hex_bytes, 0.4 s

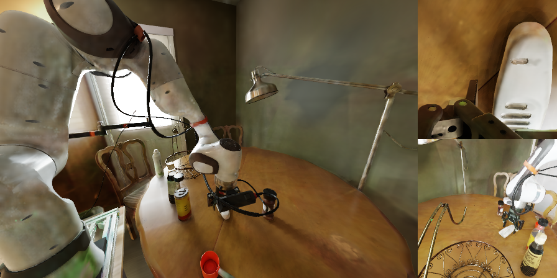R 37 450 439, -6 97 24, -97 0 -25, 80. Camera 466, -2 27 96, 100 6 0

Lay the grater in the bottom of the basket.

8017EF8088008008008DA
